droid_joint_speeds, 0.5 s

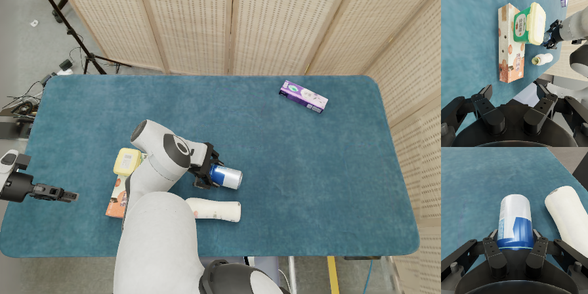R joints 70 48 -35 -99 0 110 93, 466 15 34, -11 -64 -76, -99 17 0, 61. L joints 17 18 29 -128 -36 96 26, 337 434 130, -6 -76 -64, -1 -64 77, 85. Camera 263 -1 839, 36 2 -93, 8 -100 1

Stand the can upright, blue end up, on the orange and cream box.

[-0.01, -0.49, 0.02, -0.23, 0.02, 0.08, -0.34, 0.75, 0.00, 0.00, 0.00, 0.00, 0.00, 0.00, 0.00, 0.00]
